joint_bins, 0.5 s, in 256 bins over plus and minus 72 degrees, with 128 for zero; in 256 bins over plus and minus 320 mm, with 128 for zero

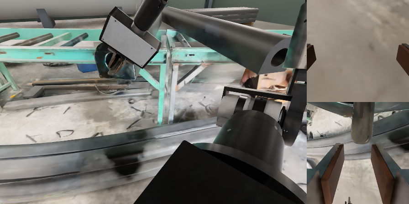R joints 79 71 -45 -106 124 54 122, 495 -325 819, 66 5 -75, -64 -50 -59, 24. L joints -81 -88 104 -100 16 46 -20, 634 470 173, 74 2 -67, 1 -100 -1, 74. Torso joints 135. Base. Head -52 37. Camera 109 -46 1017, 50 -63 -60, -78 -63 1

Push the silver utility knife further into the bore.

124 162 129 145 135 151 137 25 128 128 128 128 128 128 128 255 128 128 128 128 128 128
